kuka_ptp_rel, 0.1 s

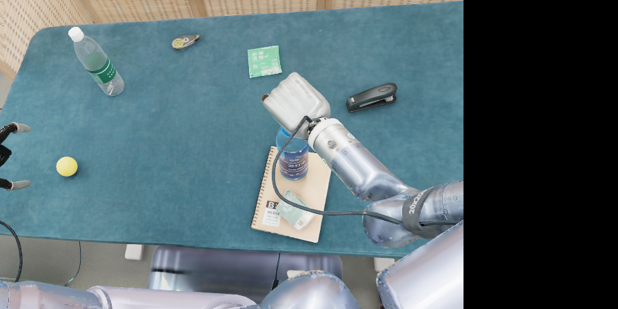R joints 41 -56 8 -121 -70 57 -57, 391 -166 226, 13 16 -98, 64 74 21, 71, tips -25 85 124, -36 150 134, -33 84 76, -47 88 63, -61 83 52. L joints -2 -60 1 -104 95 90 3, 294 366 233, 42 -48 -77, 87 -3 49, 96, tips 5 77 133, 17 163 142, 24 80 83, 42 84 81, 55 82 65. Camera 3 -198 858, 43 19 -88, 10 -98 -16

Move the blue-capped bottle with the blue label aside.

R: PTP_REL {A1 -0.40, A2 -1.56, A3 -0.41, A4 1.34, A5 -0.69, A6 0.27, A7 -0.08}
R: GRIP(68.0)
